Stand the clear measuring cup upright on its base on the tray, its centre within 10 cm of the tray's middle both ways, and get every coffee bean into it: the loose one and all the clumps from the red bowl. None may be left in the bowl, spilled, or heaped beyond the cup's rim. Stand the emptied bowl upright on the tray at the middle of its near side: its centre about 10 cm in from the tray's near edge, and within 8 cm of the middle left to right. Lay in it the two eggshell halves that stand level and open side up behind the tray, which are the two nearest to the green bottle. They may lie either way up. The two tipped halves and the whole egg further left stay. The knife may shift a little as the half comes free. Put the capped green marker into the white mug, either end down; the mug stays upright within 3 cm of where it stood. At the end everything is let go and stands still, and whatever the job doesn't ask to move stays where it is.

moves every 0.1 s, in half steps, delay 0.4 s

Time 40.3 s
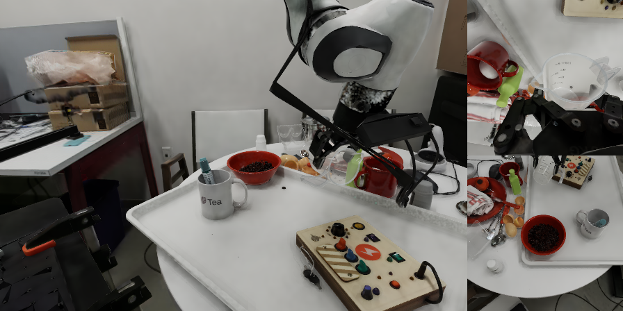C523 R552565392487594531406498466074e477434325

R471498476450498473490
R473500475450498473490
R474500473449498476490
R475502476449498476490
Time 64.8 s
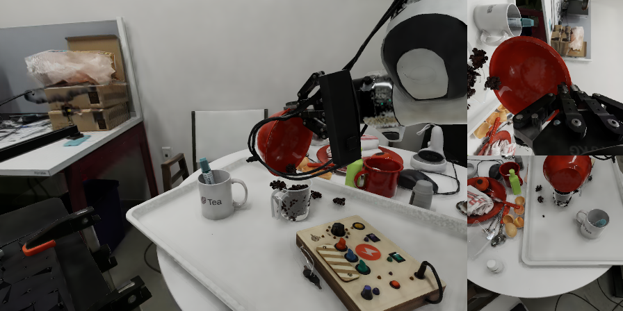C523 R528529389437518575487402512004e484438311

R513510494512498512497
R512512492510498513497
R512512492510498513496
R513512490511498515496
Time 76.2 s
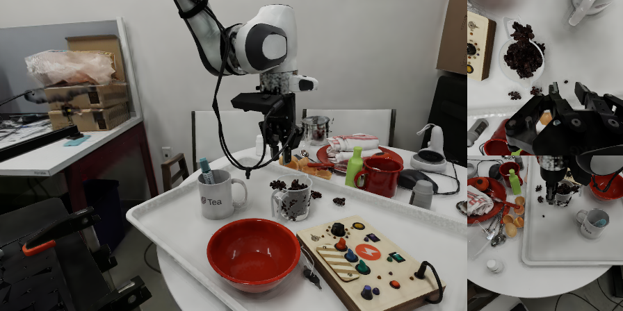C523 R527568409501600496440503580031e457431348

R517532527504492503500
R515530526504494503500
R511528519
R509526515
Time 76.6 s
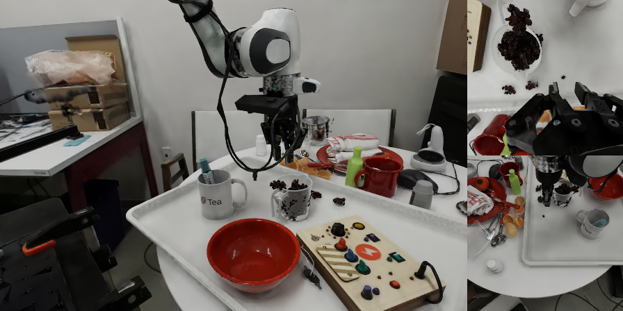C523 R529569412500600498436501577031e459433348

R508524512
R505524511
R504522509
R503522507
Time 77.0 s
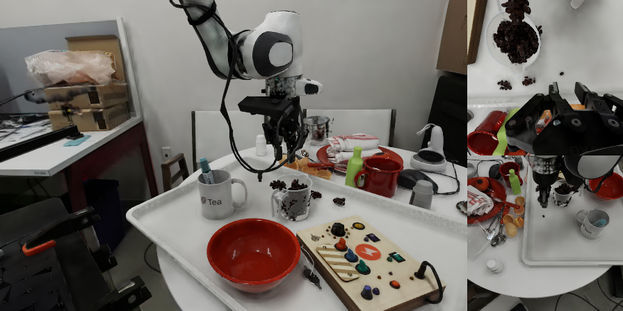C523 R530570414500600500434500575031e460435348

R504520505
R504516503
R501508502
hold
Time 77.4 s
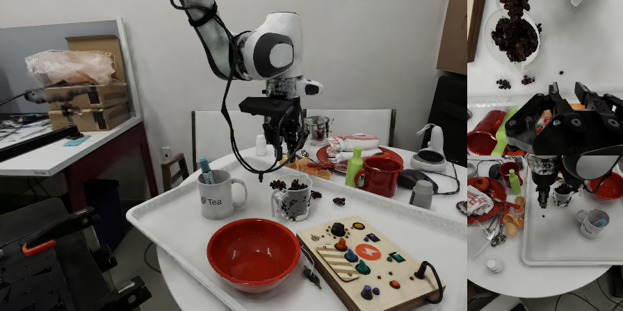C523 R531571415500600500434500575031e461437349

R498496501
R497494499
R496494497
R496496497
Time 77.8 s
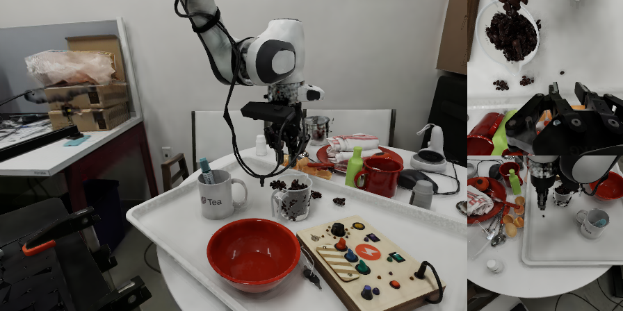C523 R531574416500600500434499575031e462439349

R496498497
R496496497
R498496496
R498496496
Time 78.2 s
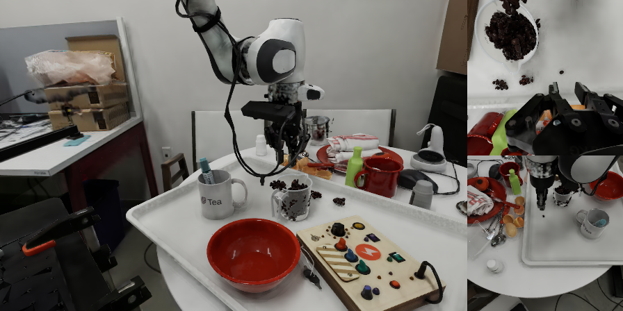C523 R531574416499600500434499575031e462440349

R498496496
R495520498
R490542498
R490572498
R494596501
R501586506
R510576513
R515562517
R517548518505502496500
R515540517505502496500
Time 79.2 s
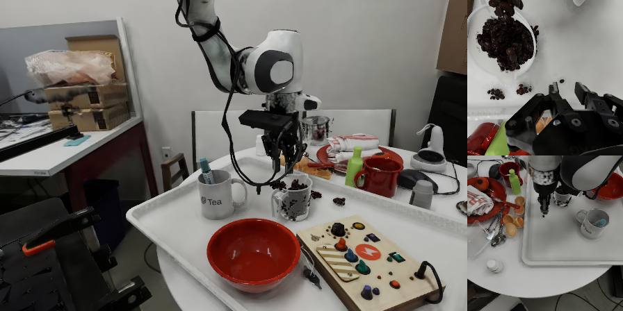C523 R528583414497600498434500575031e463443350

R515530517505502496500
R514522516505502496500
R514516516505502496500
R513514514505502496500
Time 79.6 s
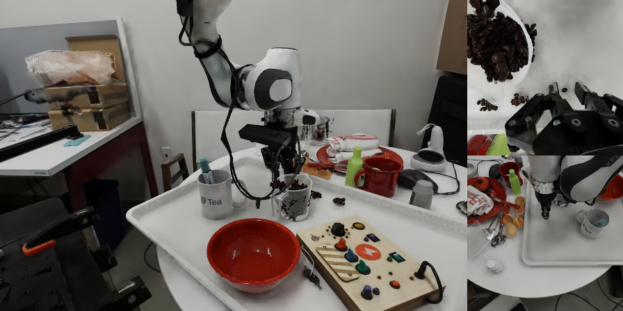C523 R528589414497600498434500575031e464449352

R513514514505502496500
R512516512
R511514510503500496470
R507512506501500497470
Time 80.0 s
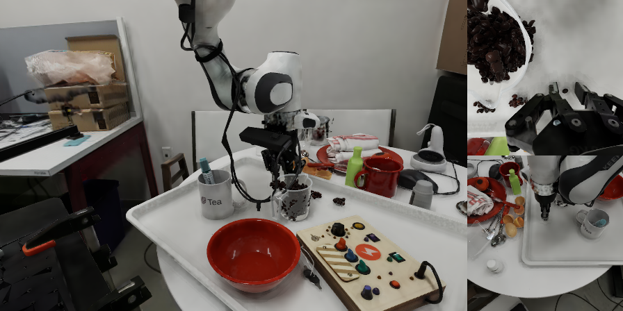C523 R528590414497600498434500575031e464450352

R504506505501500497473
R501504502499500498482
R498478496500500500491
R496458495500500500492
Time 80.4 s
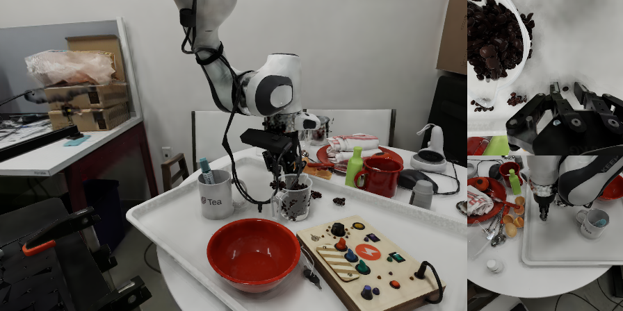C523 R530591416499600499434500575019e465451352

R492422493500500500492
R488388488500500500492
R486364484
R479350479
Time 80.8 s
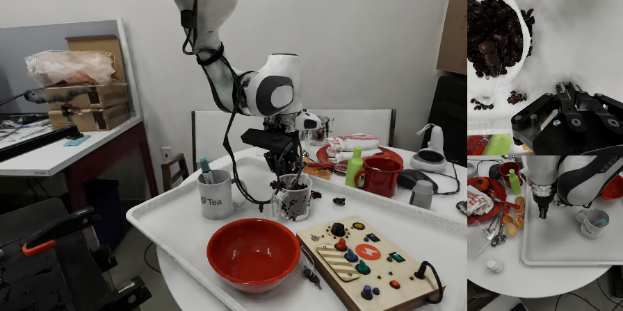C523 R530591416499600500434500575009e464450352

R477364475494500505492
R476384474493500503492
R475424470493500503492
R474458468493500503492
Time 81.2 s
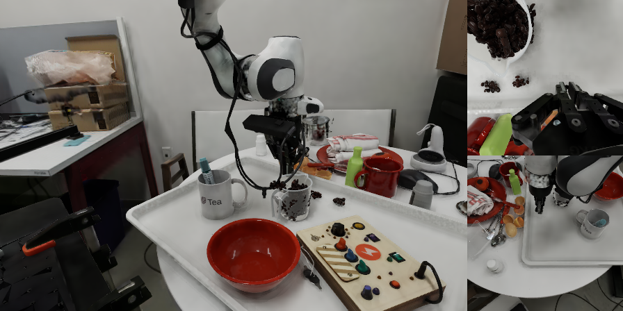C523 R533577419501600503434499575009e463444350

R474480468491500504492
R475490470491500504492
R478488473492500502492
R480486476492500502492
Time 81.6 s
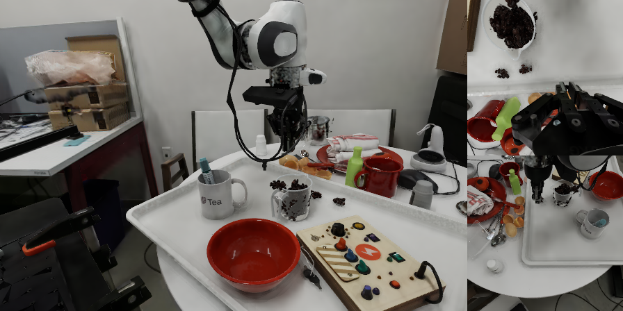C523 R533564419501600503434498575009e461435348

R483484479494500501492
R490484483
R494488487
R498494492
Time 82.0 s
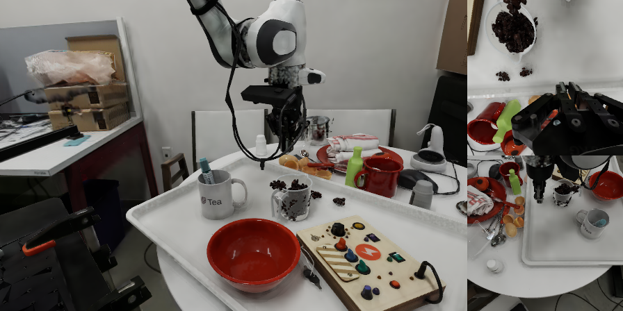C523 R531564418499600502434498575009e460434347

hold
R503504501
R504506503
R504506505
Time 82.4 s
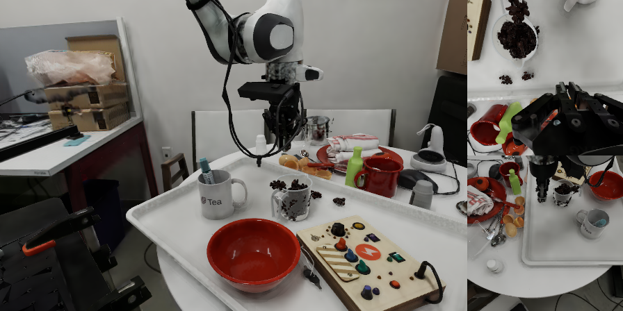C523 R530562416499600500434499575009e459431347

R504504505
R504504505
R504504505
R504504505
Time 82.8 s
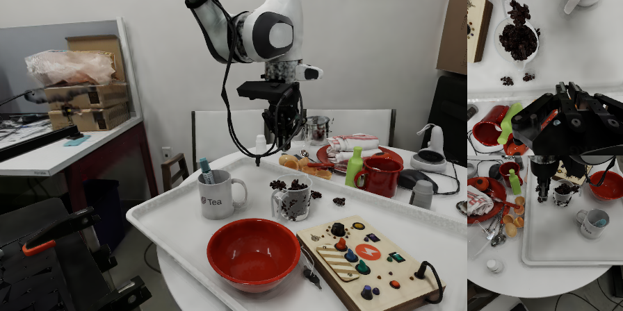C523 R529562415499600499434500575009e459431347

R504504505
R501504488504494503492
R499504474506488508492
R498502448511478515492
R493498428517468523492
R490490418524464526492
R487482416527462529492
R481474418527462529492
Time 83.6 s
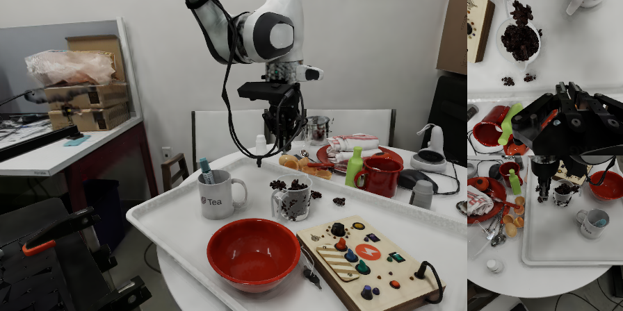C523 R530563413498600499432499573009e461430344

R477472427524464528492
R475472452521470521492
R475480465520474519492
R475486474517478518492
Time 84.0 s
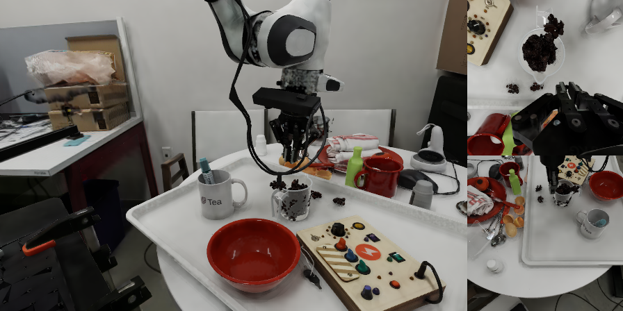C523 R532565399485599506422485560009e467429336

R476488478517480516492
R482496486515486513492
R485502496513490509492
R486508504512492506492
